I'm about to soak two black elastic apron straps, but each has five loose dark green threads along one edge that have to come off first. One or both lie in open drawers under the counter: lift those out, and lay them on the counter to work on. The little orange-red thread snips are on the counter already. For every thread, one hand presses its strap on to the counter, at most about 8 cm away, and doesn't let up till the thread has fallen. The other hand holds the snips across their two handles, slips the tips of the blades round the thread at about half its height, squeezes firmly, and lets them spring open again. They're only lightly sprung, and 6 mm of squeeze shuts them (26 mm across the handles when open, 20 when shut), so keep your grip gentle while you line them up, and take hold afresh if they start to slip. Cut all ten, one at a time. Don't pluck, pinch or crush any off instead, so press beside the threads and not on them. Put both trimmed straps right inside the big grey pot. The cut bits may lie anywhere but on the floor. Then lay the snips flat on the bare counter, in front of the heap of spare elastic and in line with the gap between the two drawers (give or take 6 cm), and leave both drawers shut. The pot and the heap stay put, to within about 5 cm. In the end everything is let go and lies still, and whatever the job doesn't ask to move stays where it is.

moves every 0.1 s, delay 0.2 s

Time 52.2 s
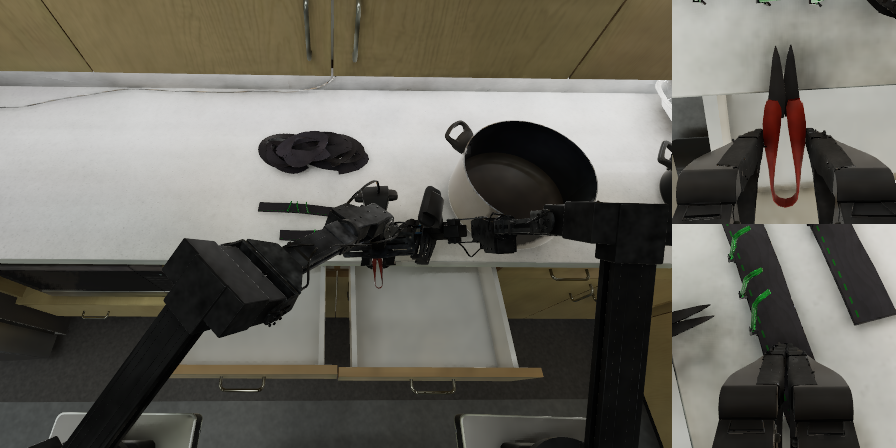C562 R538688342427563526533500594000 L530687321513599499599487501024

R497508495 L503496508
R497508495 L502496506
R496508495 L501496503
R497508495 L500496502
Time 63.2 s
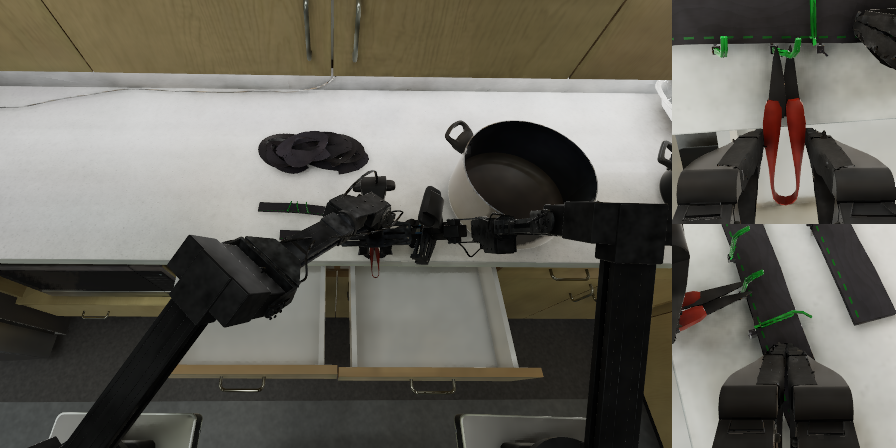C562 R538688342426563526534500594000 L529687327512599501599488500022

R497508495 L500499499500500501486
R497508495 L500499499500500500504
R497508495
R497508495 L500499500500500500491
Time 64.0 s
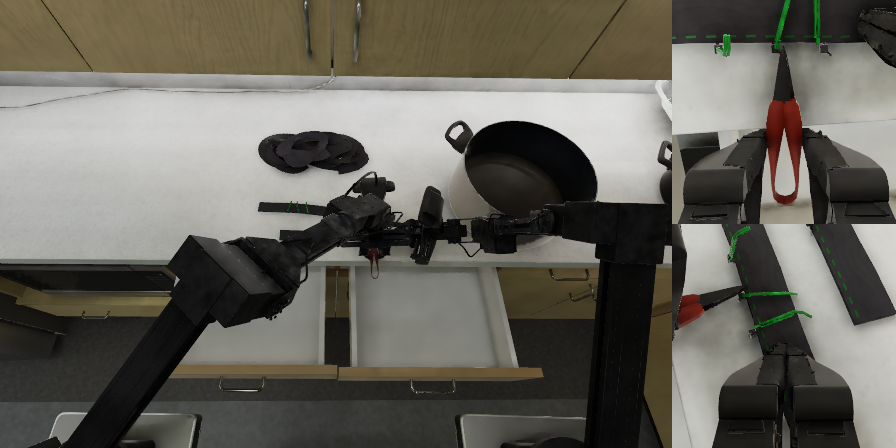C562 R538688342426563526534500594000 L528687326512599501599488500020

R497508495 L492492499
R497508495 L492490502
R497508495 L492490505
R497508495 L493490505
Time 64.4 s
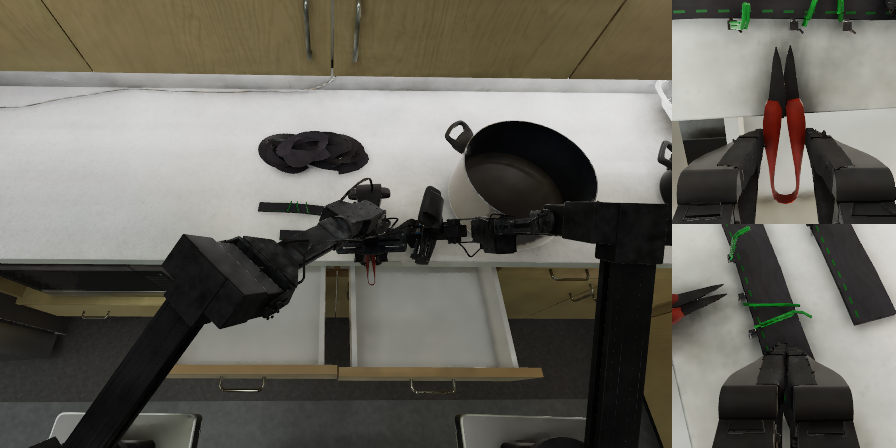C562 R538688342426563526534500594000 L525689323512599499599488501023

R497508495 L494491505
R497508495 L493492505
R497508495 L494491505
R497508495 L495491505
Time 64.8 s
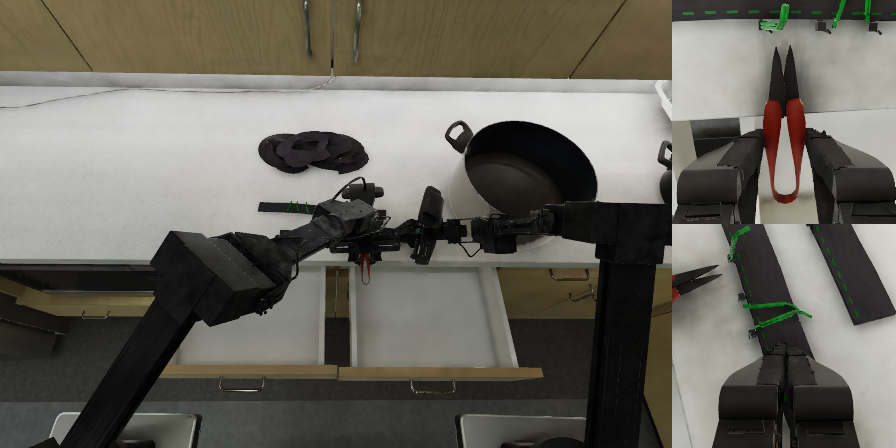C562 R538688342426563526534500594000 L522689323512599499599488501023

R497508495 L499491504
R497508495 L501491505
R497508495 L502492504
R497509494 L502492504
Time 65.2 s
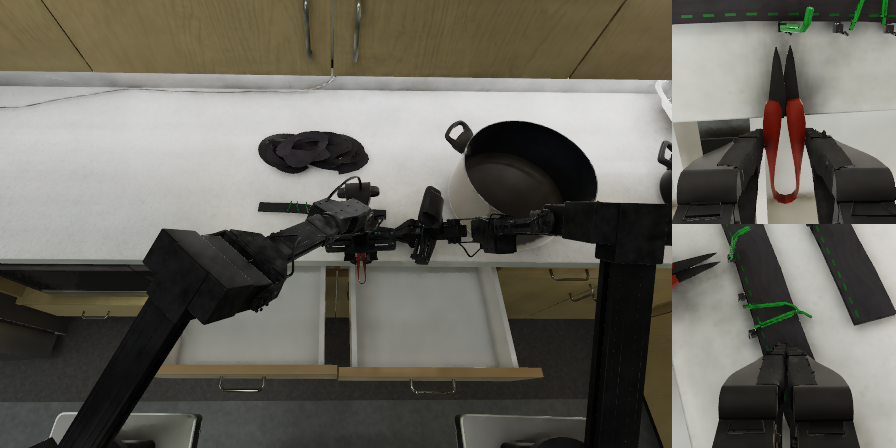C562 R538688342426563526534500594000 L521688324512599499599488501023

R497508495 L502492504
R497508495 L501493504
R497508495 L501496502
R497508495
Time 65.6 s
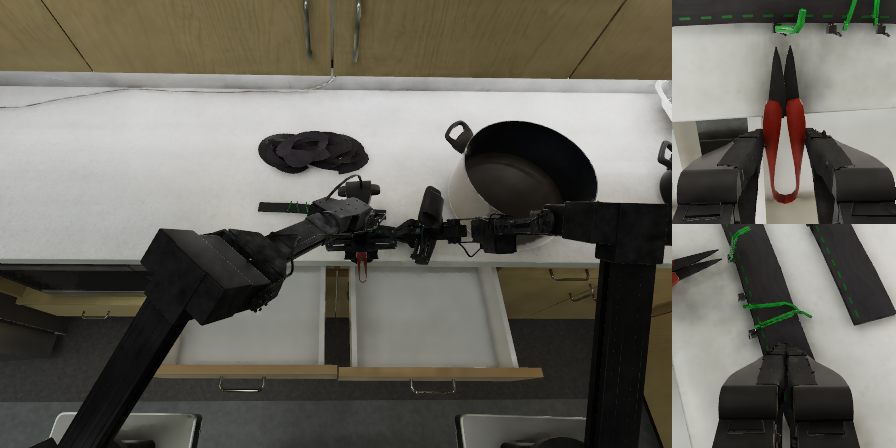C562 R538688342426563526534500594000 L521687324513599500599487501023

R497508495
R497508495
R497508495
R497508495
R497508495
R497508495 L500500502
R497508495 L500501503
R497508495 L500502504
R497508495 L500502506501500501500
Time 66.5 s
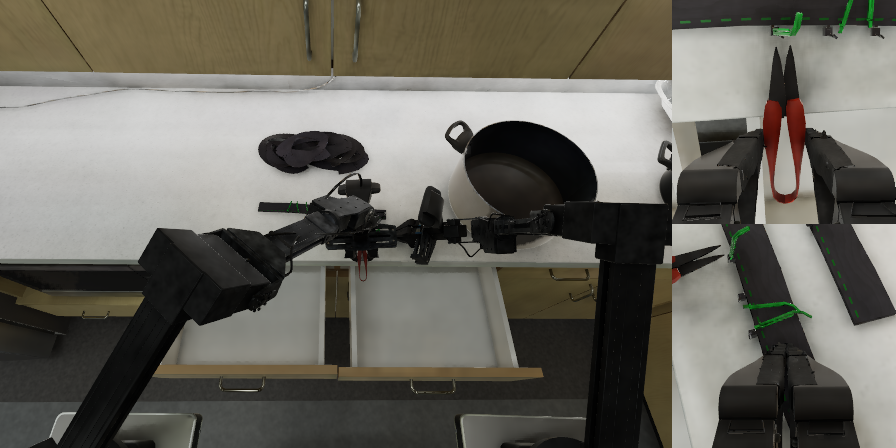C562 R538688342426563526534500594000 L521686325513599500599487500023

R497508495 L500502507
R497508495 L500504506501500502500
R497508495 L499507503
R497508495 L498510500
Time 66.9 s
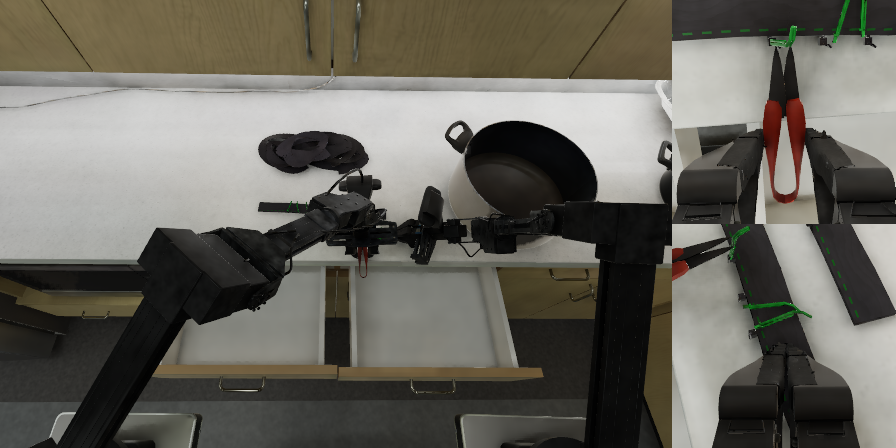C562 R538688342426563526534500594000 L522684327513599502599487499023

R497508495 L498511498
R497508495 L498511498
R497508495 L498511498
R497508495 L498511498
R497508495 L498509498
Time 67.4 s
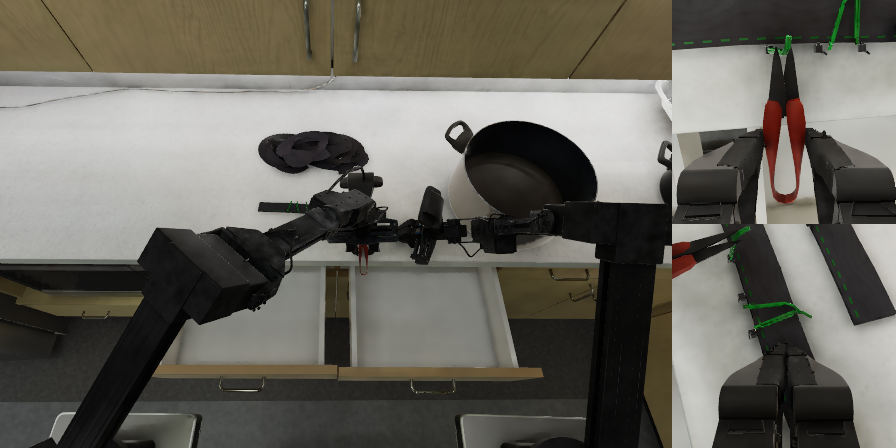C562 R538688342426562526534500594000 L522685328513599502599487499024

R497508495 L499505499
R497508495 L500503500
R497508495
R497508495
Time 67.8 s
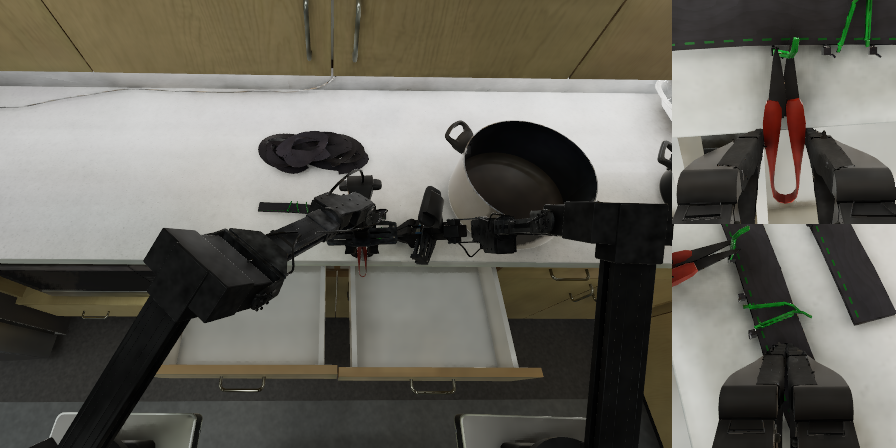C562 R538688342426562526534500594000 L521687327512599501599488500024

R497508495
R497508495
R497508495
R497508495 L500500500500500500483
R497508495 L500499500500500500483
R497508495 L500500500500500500485
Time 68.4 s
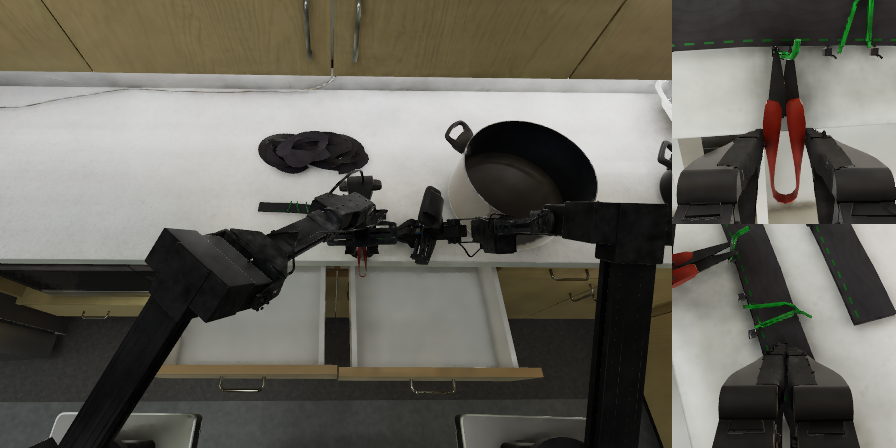C562 R538688342426562526534500594000 L521687327512599501599488500023

R497508495 L500500500500500500485
R497508495 L500499500500500500504
R497508495
R497508495 L500499500500500500490
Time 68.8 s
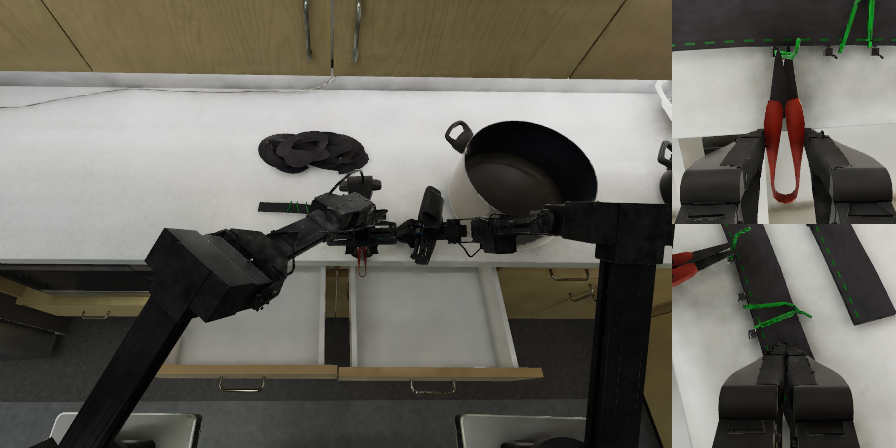C562 R538688342426562526534500594000 L521687327511599501599489500022

R497508495 L500500500500500500488
R497508495 L500500497499500499504
R497508495 L500499494499500499505
R497508495 L500499494
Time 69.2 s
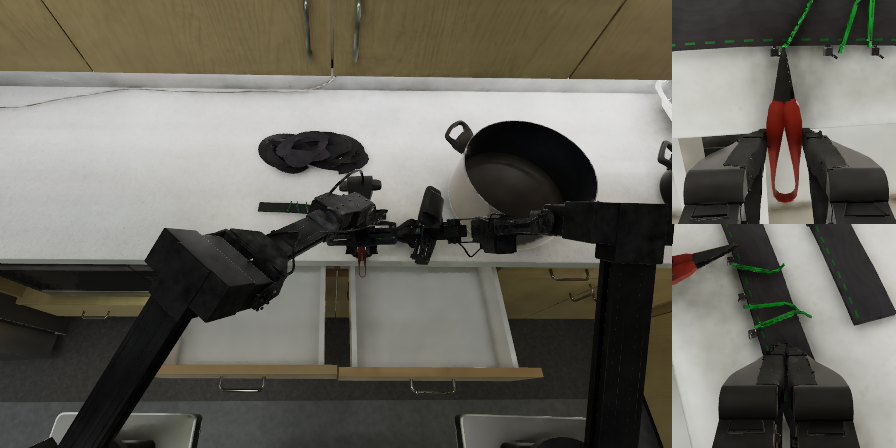C562 R538688342426562526534500594000 L521687327512599501599488500020

R497508495 L500497493499500499500
R497508495 L502495492499500498500
R497508495 L501494494
R497508495 L502491498
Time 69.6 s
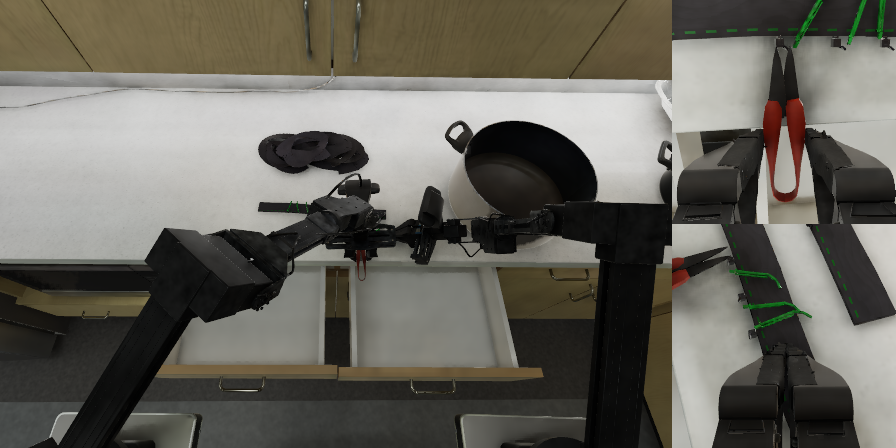C562 R538688342426562526534500594000 L520689325512599499599488502023

R497508495 L503489501
R497508495 L503489502
R497508495 L503489502
R497508495 L503492501
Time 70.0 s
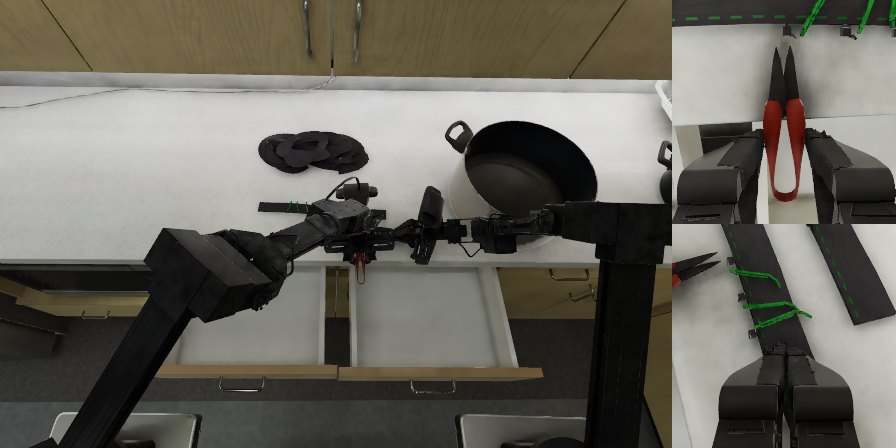C562 R538688342426562526534500594000 L520689324512599498599488502023

R497508495 L502496500
R497508495 L501498499
R497508495
R497508495 L502499500
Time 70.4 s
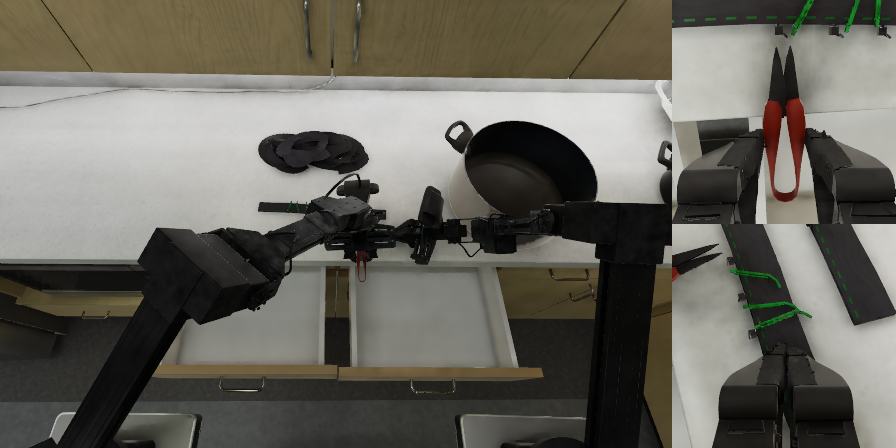C562 R538688342426562526534500594000 L521687324513599499599487501023

R497508495
R497508495
R497508495
R497508495
R497508495
R497508495
R497508495
R495502500 L495500500
R493496505 L489500499
R494489503 L478499498
R495481500 L469499498
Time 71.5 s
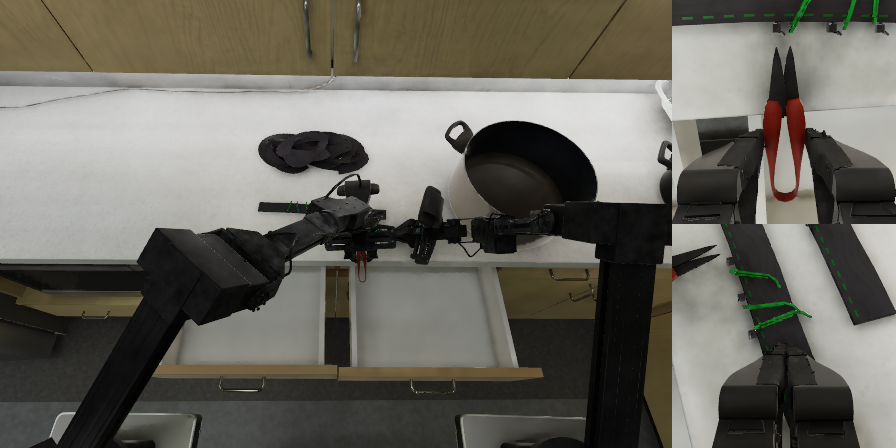C562 R538688342427563526534502594000 L520687324513599499599487500023

R488478501501496498500 L462499501
R482479502501494499500 L460500503
R468483503502489499500 L467501502
R458486505503485499500 L476501501
